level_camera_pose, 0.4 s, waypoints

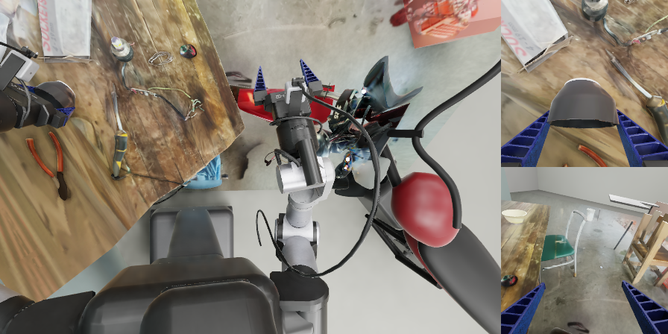R 224 610 234, -14 22 97, 97 -19 18, 103. L -319 714 145, 25 89 38, 86 -3 -51, 81. Camera 810, 23 97 -3, 97 -23 0
R556653308486522597597481518103 L420678286525589538586497449081

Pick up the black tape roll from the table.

R555652306482517597584451525103 L443663294541581543580491441062
